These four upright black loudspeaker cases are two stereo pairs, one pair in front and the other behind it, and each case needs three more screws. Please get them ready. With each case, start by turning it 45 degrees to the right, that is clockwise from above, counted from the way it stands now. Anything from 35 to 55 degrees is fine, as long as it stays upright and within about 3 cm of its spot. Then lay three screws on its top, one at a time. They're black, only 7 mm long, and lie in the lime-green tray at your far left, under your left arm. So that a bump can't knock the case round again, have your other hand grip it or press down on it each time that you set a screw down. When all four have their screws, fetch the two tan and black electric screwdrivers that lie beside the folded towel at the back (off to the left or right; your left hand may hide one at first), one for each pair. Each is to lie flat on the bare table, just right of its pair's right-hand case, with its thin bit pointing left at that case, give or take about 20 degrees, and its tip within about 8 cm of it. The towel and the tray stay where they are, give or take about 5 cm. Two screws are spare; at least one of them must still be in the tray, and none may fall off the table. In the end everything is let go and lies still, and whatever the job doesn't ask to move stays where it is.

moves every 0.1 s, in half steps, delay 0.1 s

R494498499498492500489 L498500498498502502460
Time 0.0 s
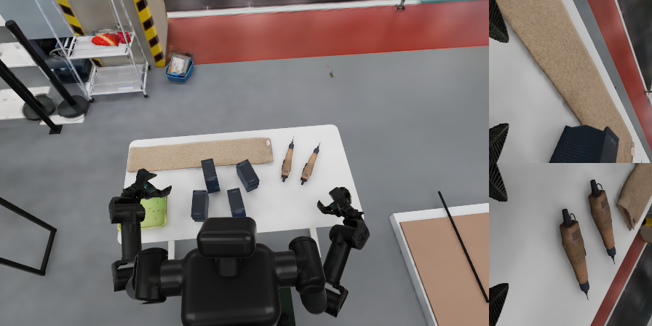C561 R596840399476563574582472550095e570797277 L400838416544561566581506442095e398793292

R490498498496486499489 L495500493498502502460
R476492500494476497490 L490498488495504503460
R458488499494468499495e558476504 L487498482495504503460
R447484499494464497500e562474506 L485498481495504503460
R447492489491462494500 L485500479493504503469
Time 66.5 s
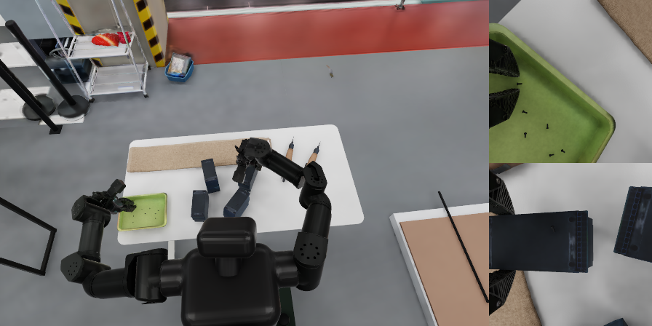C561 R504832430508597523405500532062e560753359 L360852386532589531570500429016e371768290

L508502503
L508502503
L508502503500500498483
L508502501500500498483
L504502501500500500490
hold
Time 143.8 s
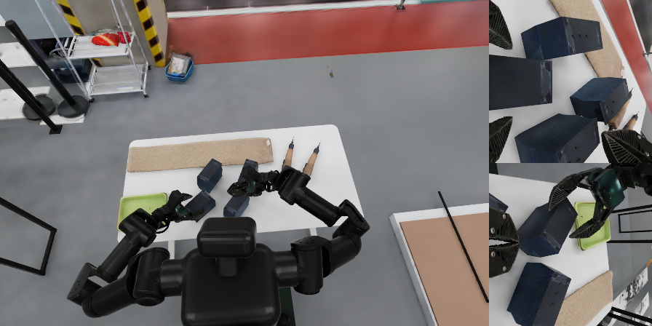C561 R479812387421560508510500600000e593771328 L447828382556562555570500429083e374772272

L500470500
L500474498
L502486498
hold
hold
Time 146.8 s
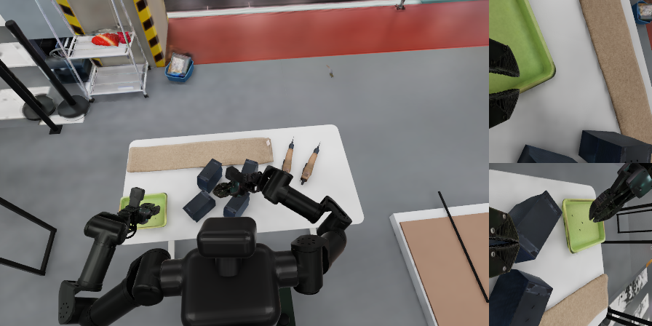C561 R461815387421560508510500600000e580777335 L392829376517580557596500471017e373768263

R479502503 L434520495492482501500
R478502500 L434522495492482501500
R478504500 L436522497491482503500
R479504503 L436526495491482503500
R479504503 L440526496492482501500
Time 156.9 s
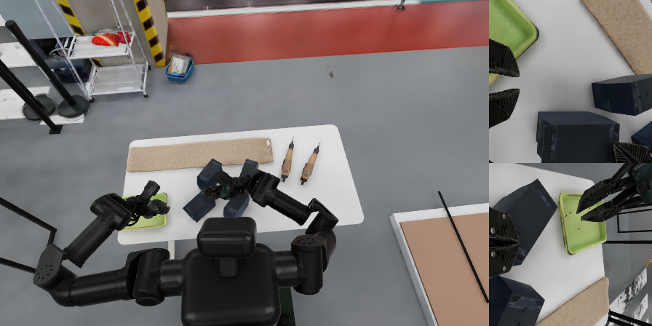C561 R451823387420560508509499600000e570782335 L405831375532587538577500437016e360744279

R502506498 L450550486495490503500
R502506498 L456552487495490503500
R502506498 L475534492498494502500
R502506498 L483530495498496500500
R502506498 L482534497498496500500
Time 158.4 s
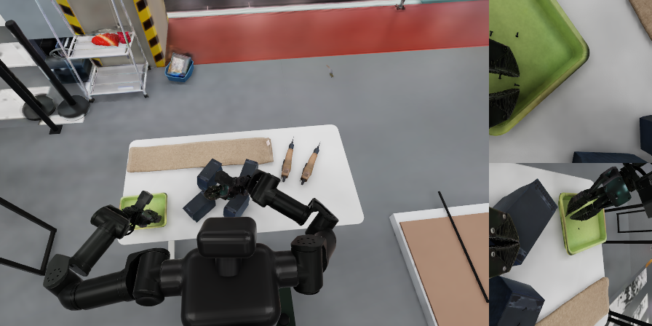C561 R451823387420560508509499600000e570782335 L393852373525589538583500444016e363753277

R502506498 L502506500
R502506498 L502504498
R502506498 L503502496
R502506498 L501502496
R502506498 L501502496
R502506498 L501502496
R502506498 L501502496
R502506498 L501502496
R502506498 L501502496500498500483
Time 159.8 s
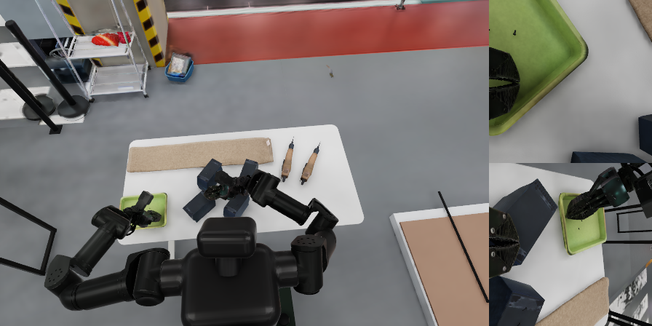C561 R451823387420560508509499600000e570782335 L393852373526589539583500444002e363753277

R502506498 L496504497
R502506498 L496504497
R502506498 L496504497
R502506498 L496504497
R502506498 L496504497
R502506498 L496504497
R502506498 L496504497
R502506498 L496504497
R502506498 L498484498498502502498
R502506498 L502466498498504502498
R502506498 L523444508502512500498
R502506498 L541438511502518500498
R502506498 L549442510502520500498
R502506498 L550444514504520501498
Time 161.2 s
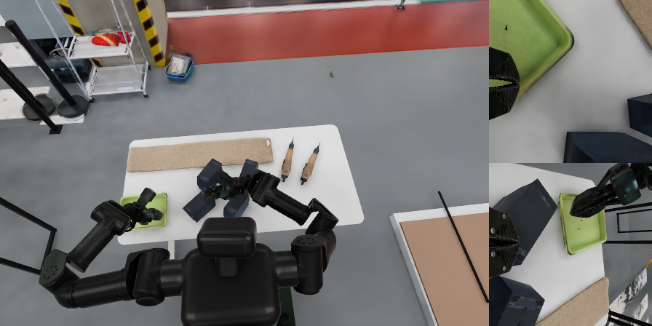C561 R451823387420560508509499600000e570782335 L400842373529589534577499436002e361748280

R502506498 L553446513502520500498
R502506498 L553446513502520500498
R502506498 L556448517504520499498
R502506498 L558450516504522499498
R502506498 L558452516504522501498
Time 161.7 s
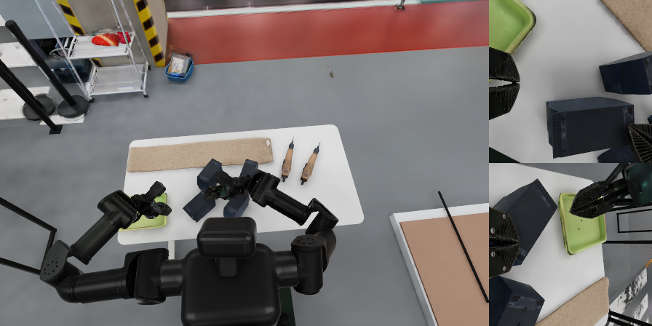C561 R451823387420560508509499600000e570782335 L414830373535589527564498423002e362749285

R502506498 L560452518504520501498
R502506498 L564454517504520499498
R502506498 L564454517504522499498
R502506498 L564460515504522501498
R502506498 L564464517504520501498
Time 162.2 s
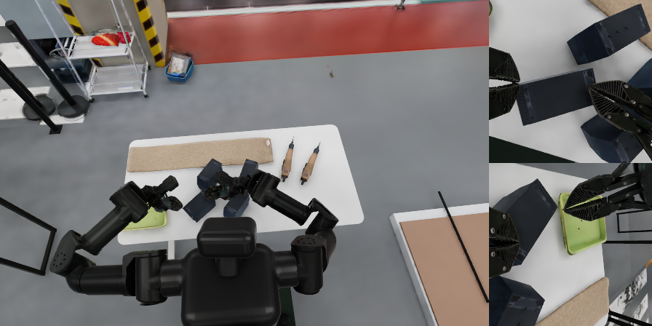C561 R451823387420560508509499600000e570782335 L429821375539589521548499412002e365754294

R502506498 L541476511502514498498
R502506498 L535488512502512498498
R502506498 L535496510502512500498
R502506498 L539498508502512500498
R502506498 L523496506502508500498
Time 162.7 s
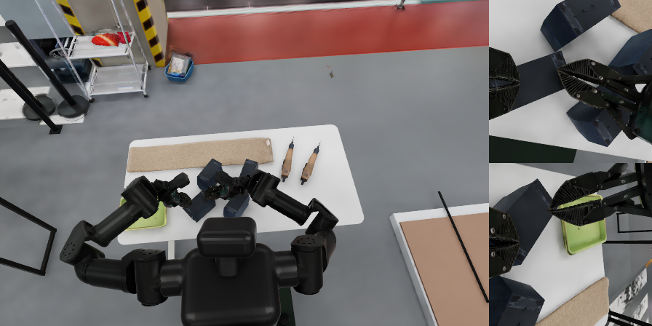C561 R451823387420560508509499600000e570782335 L440819377542589516537499407002e368757302

R502506498 L511504506
R502506498 L505512507502504500498
R502506498 L505514505
R502506498 L504512503500504500498
R502506498 L503508505
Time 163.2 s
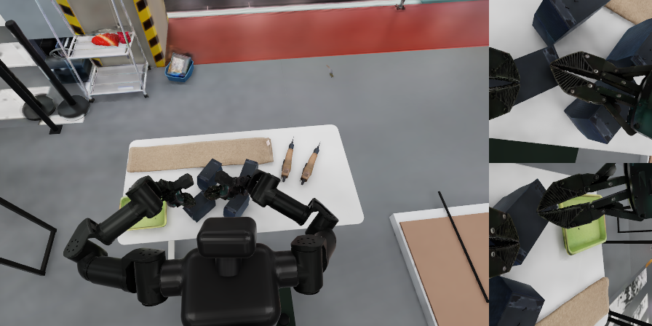C561 R451823387420560508509499600000e570782335 L442822377543589515534499406002e369758304

R502506498 L501510504
R502506498 L501510504
R502506498 L500508502
R502506498 L501502504
R502506498 L501498506
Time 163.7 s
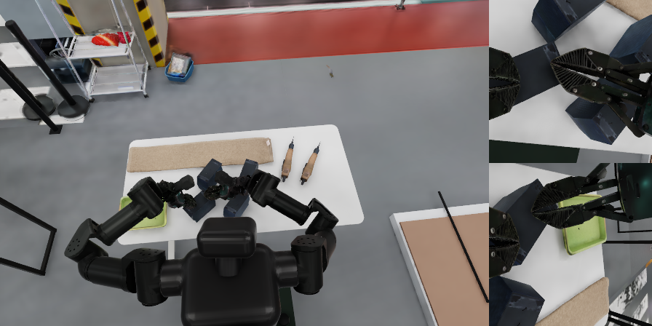C561 R451823387420560508509499600000e570782335 L442824377543589514533499406002e369758304

R502506498 L499498504
R502506498
R502506498
R502506498
R502506498
R502506498
R502506498 L500498502502500500515
R502506498 L500498502502500500515
R502506498 L498484500500498500512
R502506498 L494470499500496500505
R502506498 L472476497500488498500
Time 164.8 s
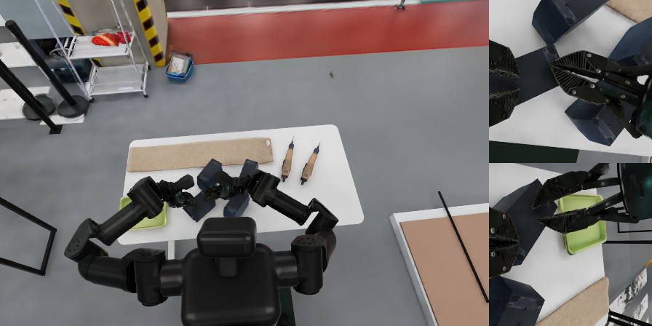C561 R451823387420560508509499600000e570782335 L441822377542589516535500406016e368757302

R502506498 L448490494500482500500
R502506498 L433506487500480502500
R502506498 L436512485500480500500
R502506498 L434518485498480500500
R502506498 L431520487498478500500
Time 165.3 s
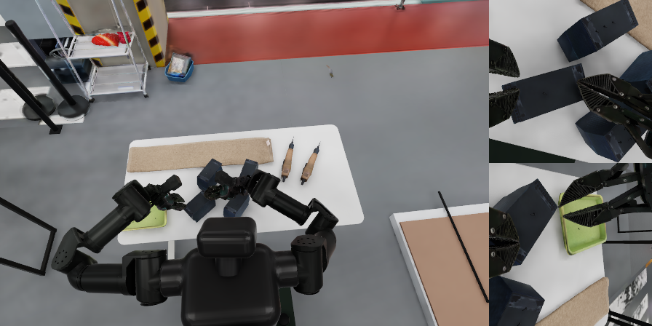C561 R451823387420560508509499600000e570782335 L427822375540589523550500414016e363751293

R502506498 L429520486498478500500
R502506498 L430522484498478502500
R502506498 L430524484498478502500
R502506498 L432524483498480502500
R502506498 L428528480498478502500e496476465
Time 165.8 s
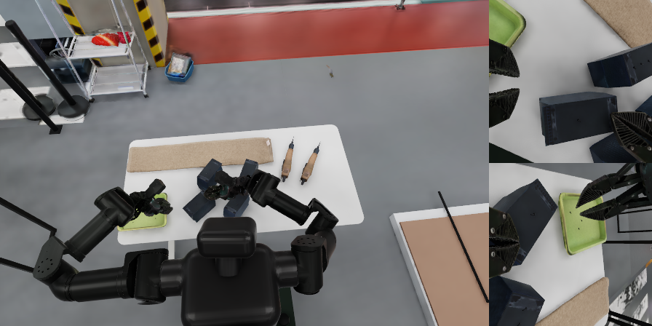C561 R451823387420560508509499600000e570782335 L410826374535588532566500425016e360742282

R502506498 L429530478496478501500e507548446
R502506498 L427534478498474500500e515574434
R502506498 L428532480498474498500
R502506498 L439524486498478498500
R502506498 L435526487500478500500
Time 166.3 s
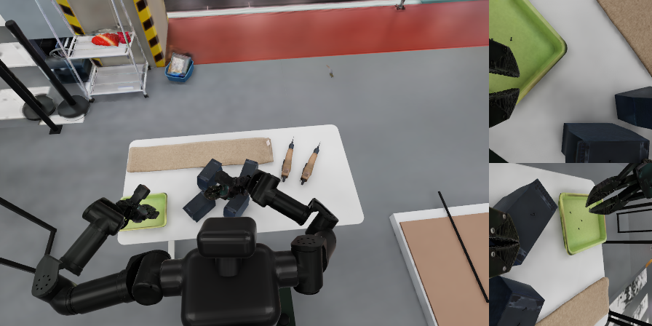C561 R451823387420560508509499600000e570782335 L392833370528589536579500439016e361746272

R502506498 L437526488500478500500
R502506498 L438528486498478498500
R502506498 L435528487500478500500
R502506498 L437528488500478500500
R502506498 L439530488500478500500
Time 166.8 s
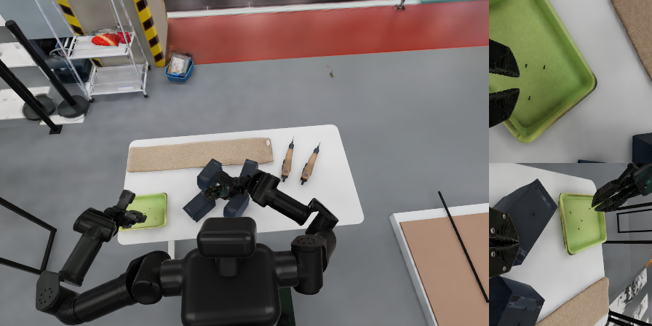C561 R451823387420560508509499600000e570782335 L376839367520589541590500456016e364752265

R502506498 L439530490500480500500
R502506498 L463520492500488500500
R502506498 L473520493500490500500e509520493
R502506498 L470522495500488500500e511522496
R502506498 L471524493498488498500
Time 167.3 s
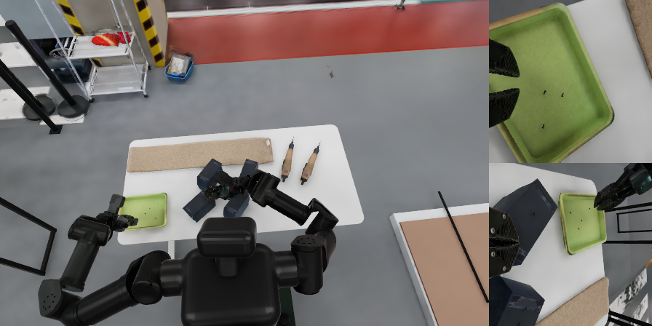C561 R451823387420560508509499600000e570782335 L365846365514589543595500468016e366755263

R502506498 L480514497500492500500
R502506498 L490516498
R502506498 L496518499500496500500
R502506498 L496518499
R502506498 L498516500500496498500
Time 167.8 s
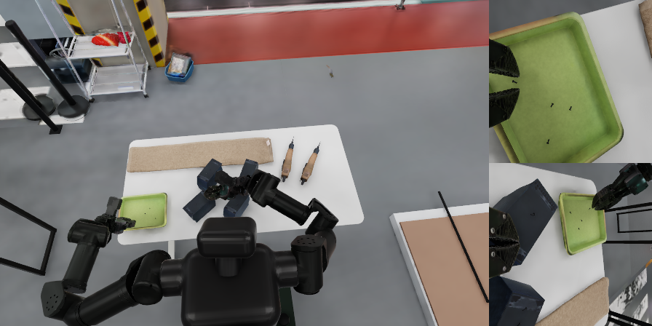C561 R451823387420560508509499600000e570782335 L362849365513589543596500471016e367758263

R502506498 L496514499
R502506498 L498514498
R502506498 L500514500
R502506498 L502512498
R502506498 L500506500
